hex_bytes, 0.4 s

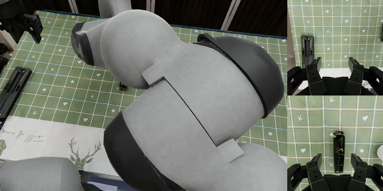R -81 724 515, -1 100 2, 99 1 -14, 60. L -353 545 486, 0 100 0, 99 0 -16, 56. Camera 812, 0 89 46, 100 0 0

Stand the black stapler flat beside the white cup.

6A88034D28008008004BE800800800800800800566
